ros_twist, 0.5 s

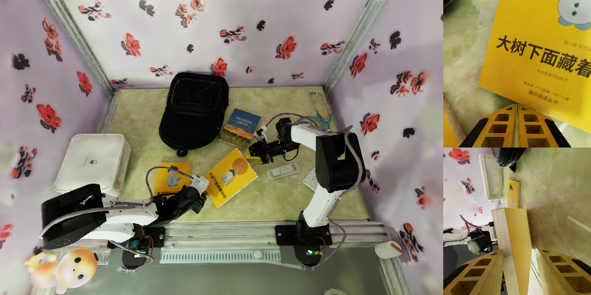R 271 -112 107, -16 92 -36, 7 -35 -93, 34. L 169 68 12, 58 -47 -66, -62 -78 0, 0. Camera -116 0 846, 51 -1 -86, -1 -100 0

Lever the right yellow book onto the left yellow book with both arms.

right_twist: {linear: {x: -0.034, y: 0.031, z: 0.042}, angular: {x: 0.09, y: 0.07, z: -0.16}}
right_gripper: {position: 0.035}
left_twist: {linear: {x: 0.000, y: 0.000, z: 0.000}, angular: {x: 0.00, y: 0.00, z: 0.00}}
left_gripper: {position: 0.000}
